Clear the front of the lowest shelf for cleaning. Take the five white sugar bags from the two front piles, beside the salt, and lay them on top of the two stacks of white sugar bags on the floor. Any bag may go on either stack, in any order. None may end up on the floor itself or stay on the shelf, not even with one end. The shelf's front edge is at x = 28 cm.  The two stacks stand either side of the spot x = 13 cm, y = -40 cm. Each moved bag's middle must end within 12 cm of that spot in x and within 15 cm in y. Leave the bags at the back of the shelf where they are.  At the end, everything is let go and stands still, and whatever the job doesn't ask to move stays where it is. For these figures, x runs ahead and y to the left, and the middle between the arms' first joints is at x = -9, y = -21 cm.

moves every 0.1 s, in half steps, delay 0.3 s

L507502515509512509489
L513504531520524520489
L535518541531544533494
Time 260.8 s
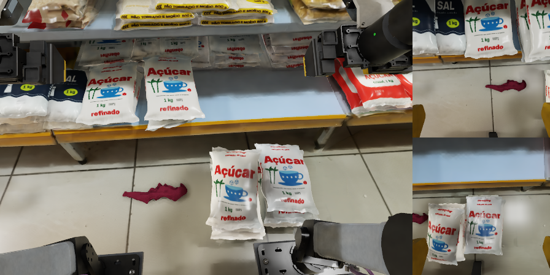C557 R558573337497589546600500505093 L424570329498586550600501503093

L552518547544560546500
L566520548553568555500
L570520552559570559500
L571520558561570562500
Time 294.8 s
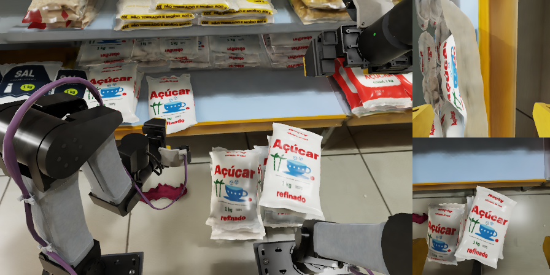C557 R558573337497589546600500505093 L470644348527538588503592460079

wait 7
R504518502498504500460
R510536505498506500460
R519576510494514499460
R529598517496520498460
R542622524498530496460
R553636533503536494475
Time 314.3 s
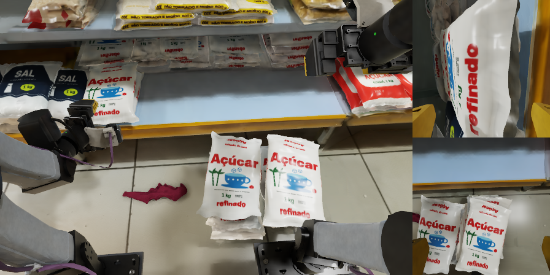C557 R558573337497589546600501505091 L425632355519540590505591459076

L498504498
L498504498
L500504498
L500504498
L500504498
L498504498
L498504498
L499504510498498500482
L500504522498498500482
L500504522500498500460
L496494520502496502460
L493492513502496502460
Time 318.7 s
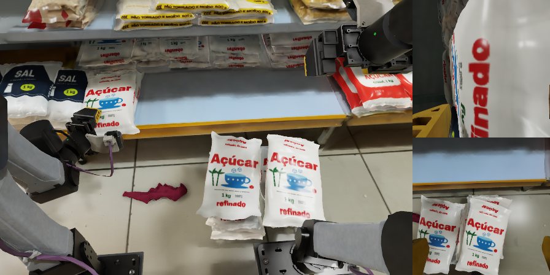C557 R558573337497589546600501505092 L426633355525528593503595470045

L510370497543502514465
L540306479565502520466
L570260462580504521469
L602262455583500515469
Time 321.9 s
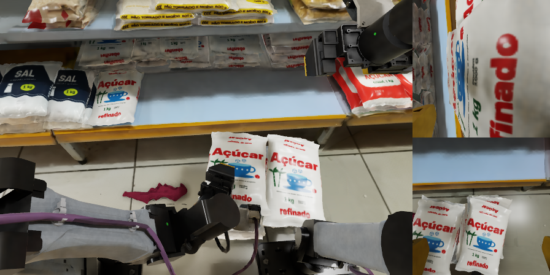C557 R558573337497589546600501505092 L512635306547554570493581442075

L473442443512500501500
L478434478518494496500
L478454502516488497500
L475488512511488507500
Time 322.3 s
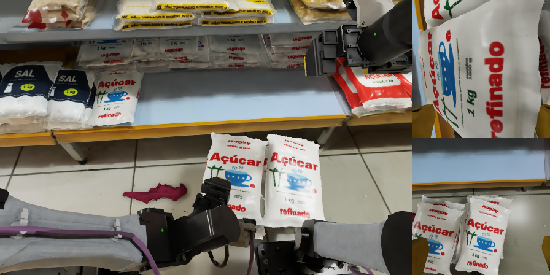C557 R558573337497589546600501505092 L509637296546564561486573433076

L479494512509490509500
L483492511507492507500
L485492509508494505500
L489492507506496503500
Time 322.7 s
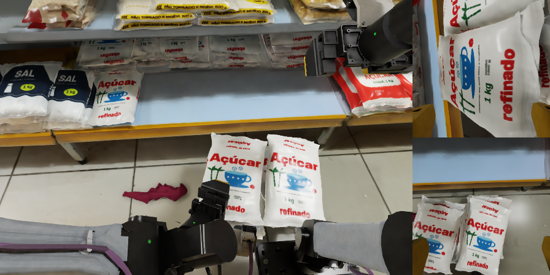C557 R558573337497589546600501505092 L508630293548560564490577436076

L496490504
L500490502
L502492500
L504494498
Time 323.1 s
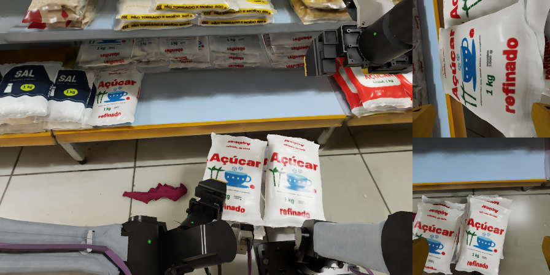C557 R558573337497589546600501505092 L506631295545559567490578438076

L504498498
hold
hold
hold
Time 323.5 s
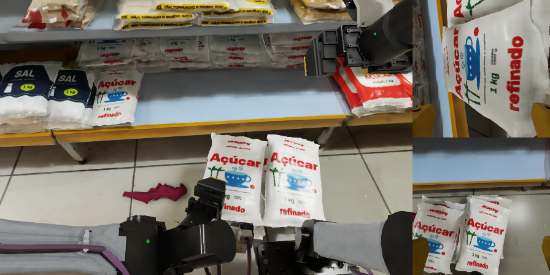C557 R558573337497589546600501505092 L506630295545559568491578439076

L484492505508500505500
L465484509513498507500
L436474518519498510500
L411476526523498514500
L385496548519500518500
L373512569516502520500
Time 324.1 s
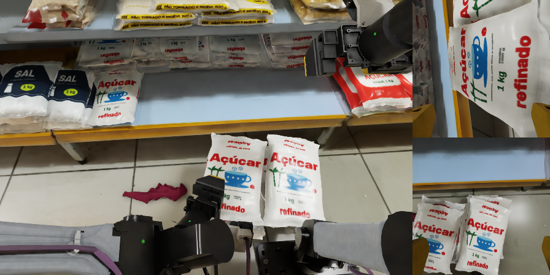C557 R558573337497589546600501505092 L505626295546555570493580441076

L383528576511504517500
L408538566505514516500
L431540558503520514500
L443532555505522510500
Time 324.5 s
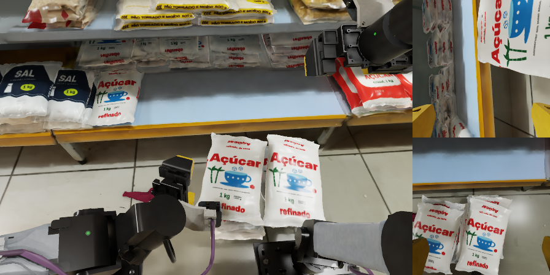C557 R558573337497589546600501505092 L487618306542545579499587451076

L447516556512524503500
L448498564520526500500
L432498570524522500500
L421502573526522504500
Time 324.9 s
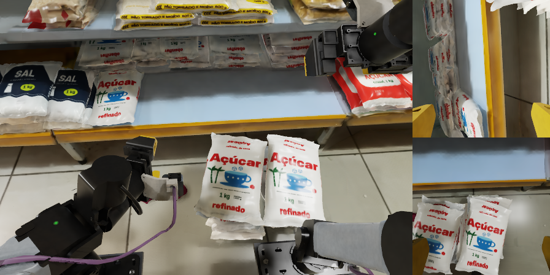C557 R558573337497589546600501505092 L467622320531547583498587452076

L405506572526518504500
L397502573526516504500
L393490577530512505500
L392476585534508507500
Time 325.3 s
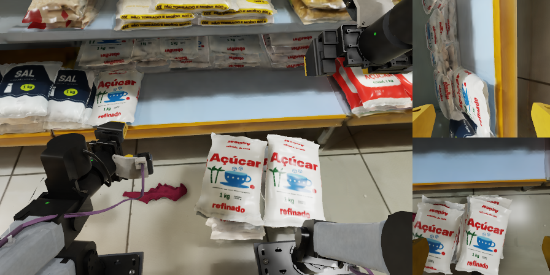C557 R558573337497589546600501505092 L447627332523547585500588452076

L420480583533508509500
L447498578526506506500
L484518569518508504500
L502530564514508501500
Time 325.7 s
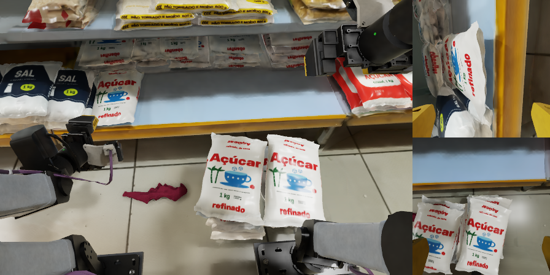C557 R558573337497589546600501505092 L425633343517546587503588453076

L520536552510510499500
L525540540504508496500
L516524523504504496500
L507510511504502496500
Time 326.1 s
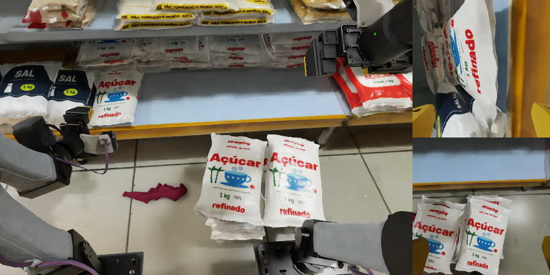C557 R558573337497589546600501505092 L420638354518543589500590456076

L504502502504502496500
L504502500505502494500
L504504498503502494500
L504506498503502494500
